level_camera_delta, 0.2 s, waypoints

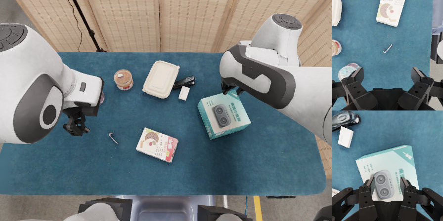R 262 660 346, -6 100 -4, 100 6 3, 46. L -226 541 200, 1 100 1, -7 1 -100, 85. Camera 847, 1 93 37, 100 -1 0

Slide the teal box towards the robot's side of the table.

R498515519500487502501
